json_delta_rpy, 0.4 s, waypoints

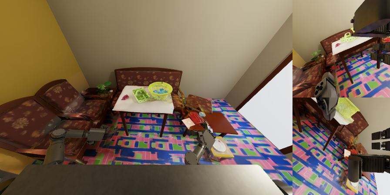R 425 -438 149, 71 21 -68, -22 97 8, 124, tips -60 -28 152, -103 -169 146, -79 -190 142, -6 -90 64. L 455 372 139, 85 30 -43, 30 -95 -6, 129, tips -62 47 147, -95 192 126, -74 219 119, -11 105 32. Base. Camera 55 -2 824, 78 0 -63, 0 -100 1

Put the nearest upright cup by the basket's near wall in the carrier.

{"right": {"position": {"x": 7.1, "y": 10.3, "z": 4.7}, "rotation": {"roll": -1.7, "pitch": 3.3, "yaw": 1.0}}, "left": {"position": {"x": 2.6, "y": -2.0, "z": -4.5}, "rotation": {"roll": -2.7, "pitch": 4.8, "yaw": 1.5}, "grip": 0.94, "thumb": {"thumb_x": 0.7, "thumb_y": 4.9, "thumb_z": -1.3}, "index": {"index_x": 5.1, "index_y": -8.2, "index_z": 2.3}, "middle": {"middle_x": 3.9, "middle_y": -6.1, "middle_z": 3.0}}}
